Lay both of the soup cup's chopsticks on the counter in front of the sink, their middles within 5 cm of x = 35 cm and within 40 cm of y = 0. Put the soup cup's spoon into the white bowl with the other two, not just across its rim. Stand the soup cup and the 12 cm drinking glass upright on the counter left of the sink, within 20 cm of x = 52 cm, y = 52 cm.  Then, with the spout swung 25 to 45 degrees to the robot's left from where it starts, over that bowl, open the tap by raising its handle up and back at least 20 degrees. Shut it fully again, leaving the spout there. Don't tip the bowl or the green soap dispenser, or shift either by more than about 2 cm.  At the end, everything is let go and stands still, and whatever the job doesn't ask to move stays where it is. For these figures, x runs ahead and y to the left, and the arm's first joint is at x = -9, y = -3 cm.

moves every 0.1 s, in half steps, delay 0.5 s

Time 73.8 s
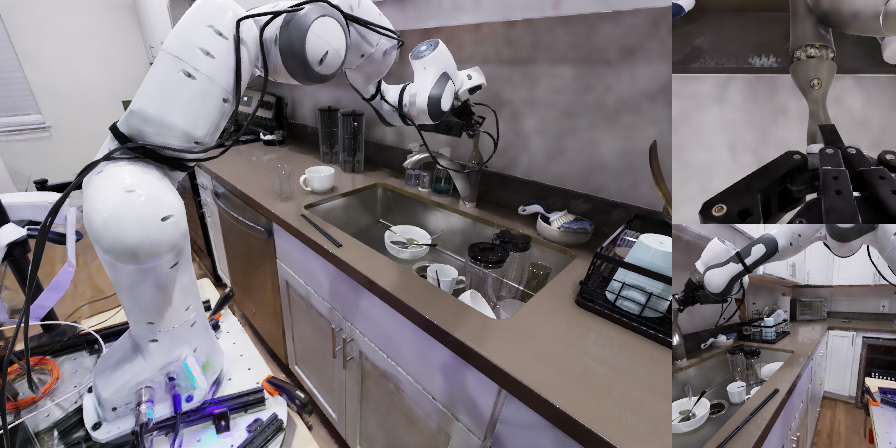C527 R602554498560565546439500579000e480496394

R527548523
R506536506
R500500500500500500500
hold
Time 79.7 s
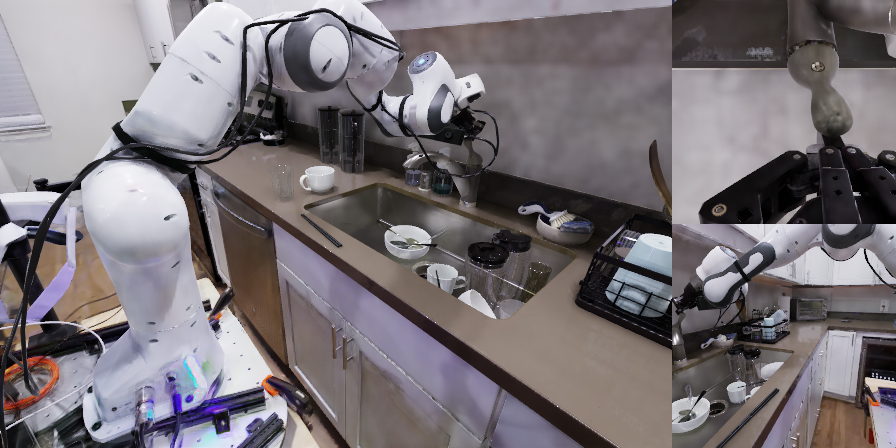C527 R604559500562561549439499579000e481499396

R493516493
R493516493
R493516493
R494516494
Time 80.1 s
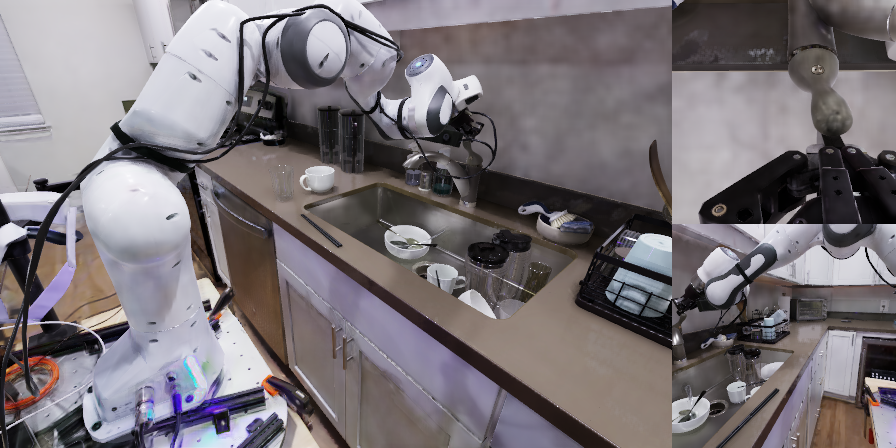C527 R603559500563560549439499579000e481498396

R494516494
R494516494
R494516494
R502494499495500503514
R507472503494500506506
R494442494493500507515
R484414489493498507506
R463410476495498508535
R445420461495496508525
R428436449495496508525
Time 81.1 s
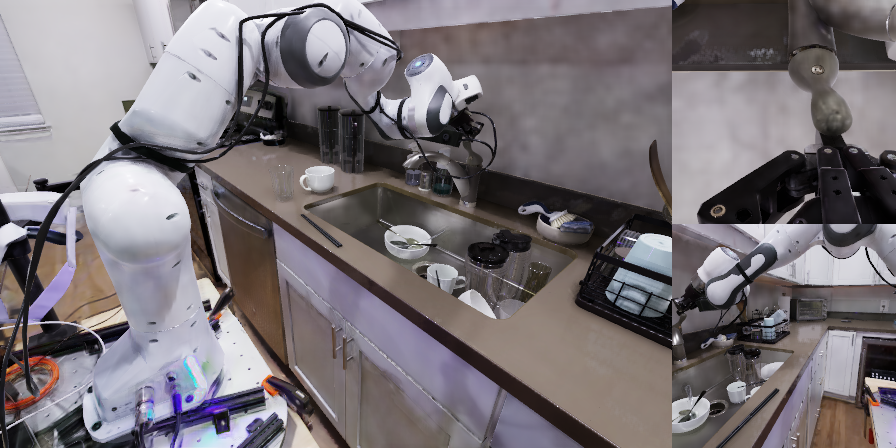C527 R603559499563561548439499580006e480497396

R440458460496496505515
R436466458496496505535
R438472461496496505529
R439472463498496504529
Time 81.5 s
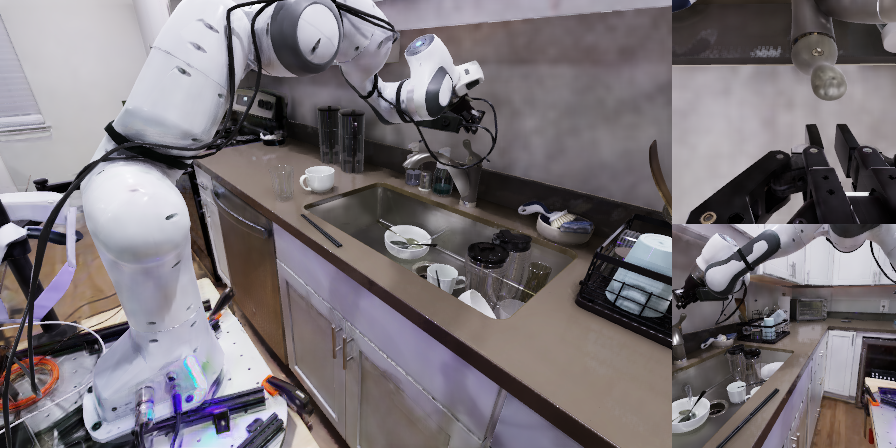C527 R601551497561565545441500580022e477492393

R447470467499496503523
R459468476501496502514
R466468484501496502520
R473468491503496501516
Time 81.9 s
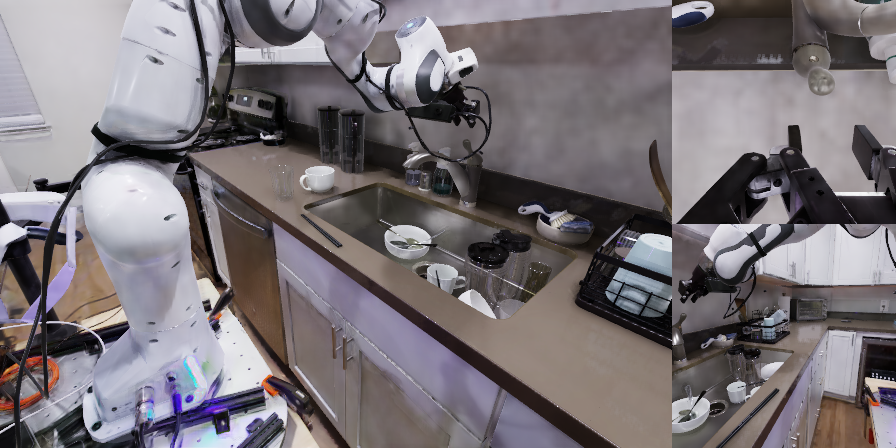C527 R592546490560567544441500581045e470483387

R478470495503496501514
R481470500
R485470502
R486470504
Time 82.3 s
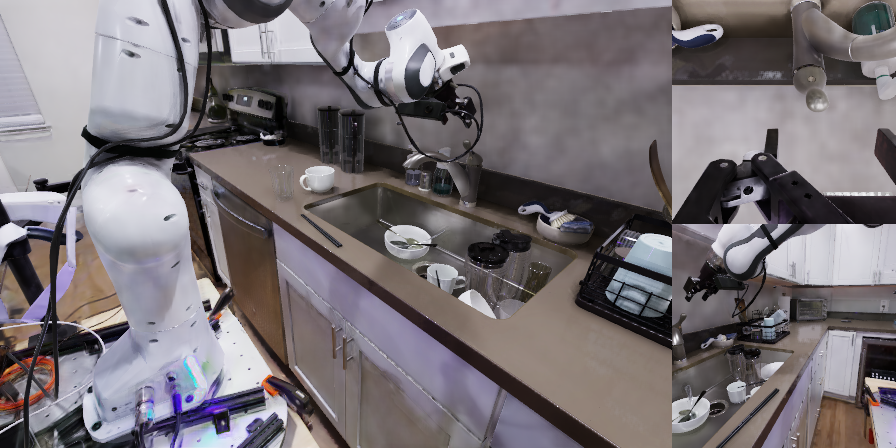C527 R585545484558570542441501580072e464477383

R489468505
R493468507
R497468511503496498500
R502470515503494498500
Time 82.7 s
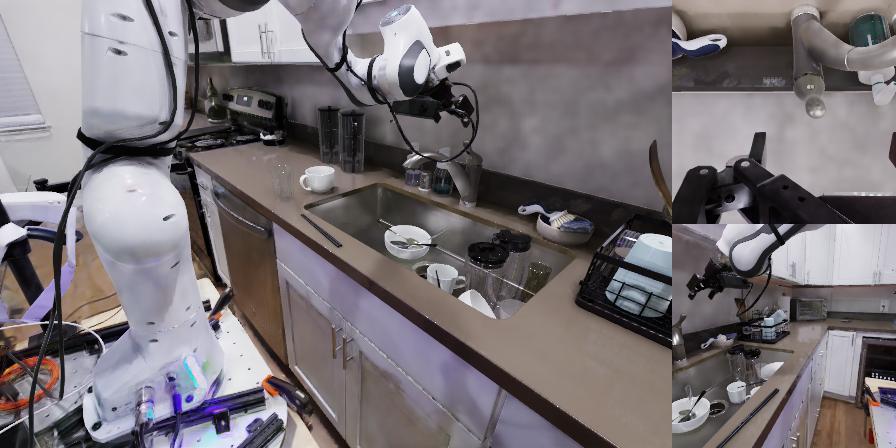C527 R581545481557571542441501581087e461474380

R504472518503494498500
R506472517503494498500
R507472519503496498500
R508474516
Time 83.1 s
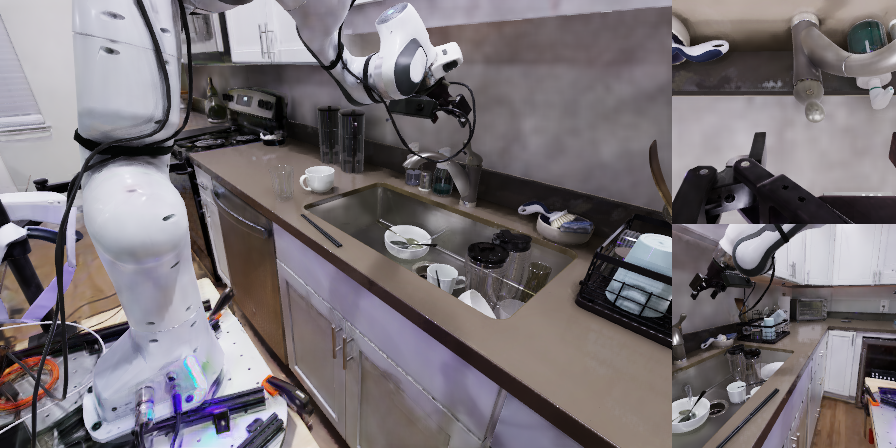C527 R578544479557571541441501581087e459473379

R510480515
R509488511
R509496506
R507502503
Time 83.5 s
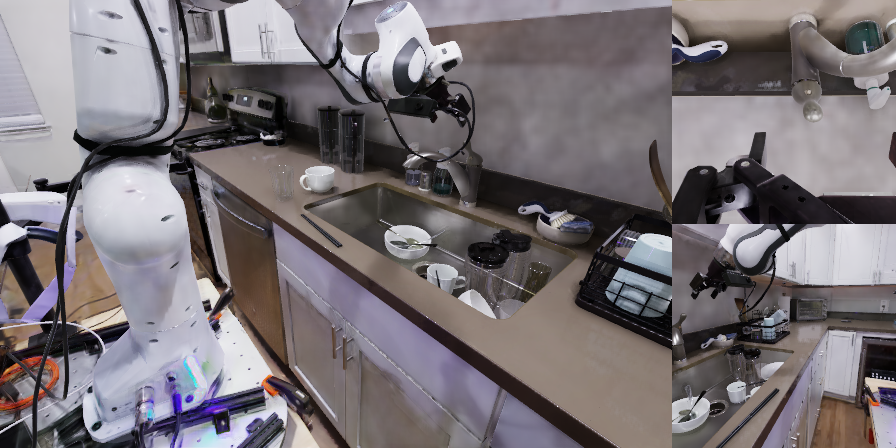C527 R578544479557571542440500580087e459472378

R505506504
R505508504
R503506505
R502504503
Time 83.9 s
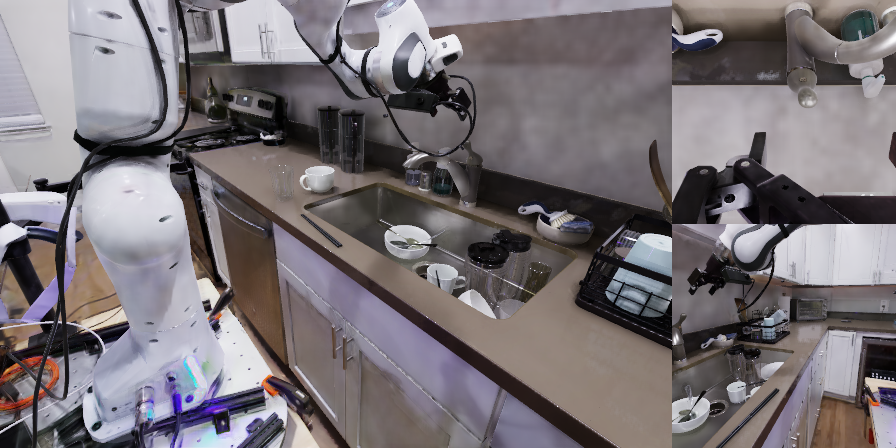C527 R578540480557570544439500579087e458472378

hold
hold
hold
hold
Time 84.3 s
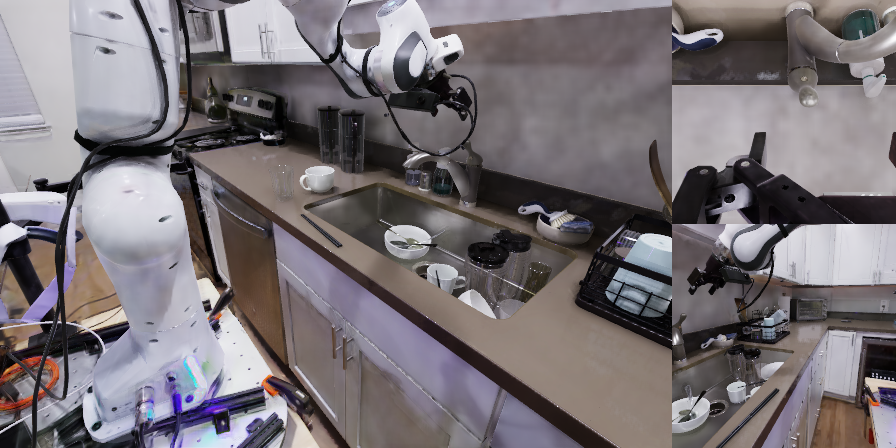C527 R579540480557570543439500580087e459472378

hold
hold
hold
hold
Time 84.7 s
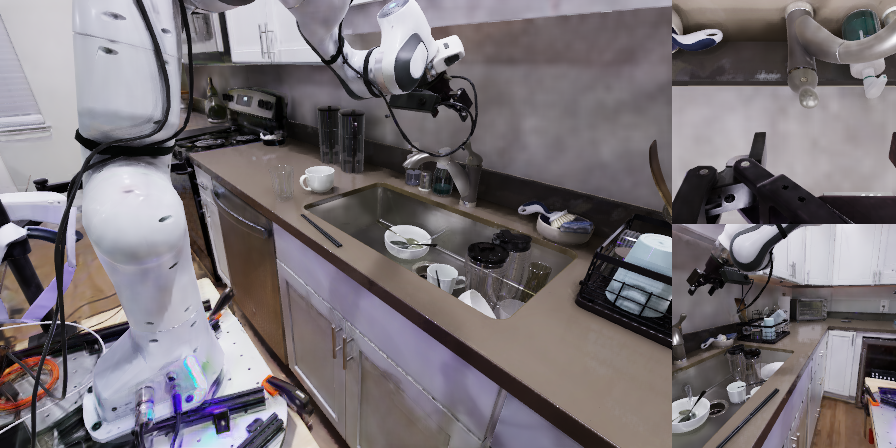C527 R579541481557570543439500580087e459473378

hold
hold
hold
hold
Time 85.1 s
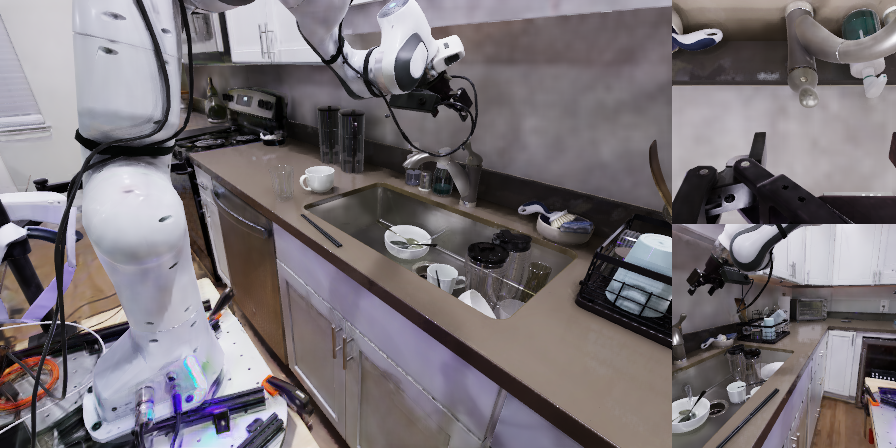C527 R579541481557570543439500580087e459473378

hold
hold
hold
hold
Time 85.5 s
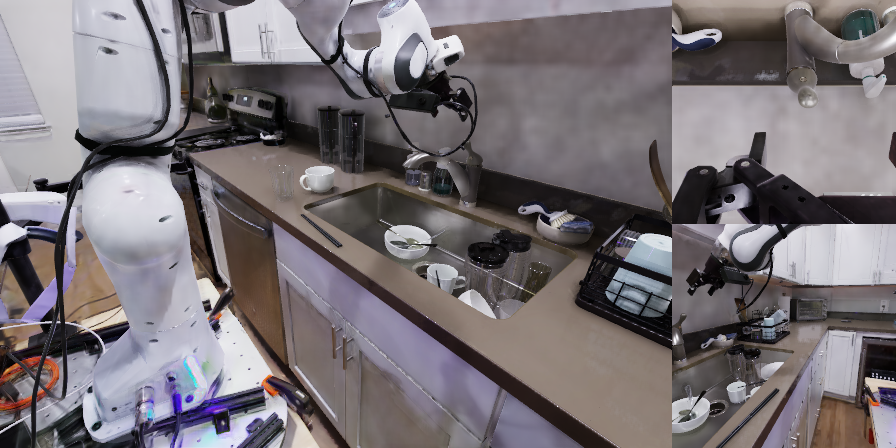C527 R579541481557570543439500579087e459473378

done
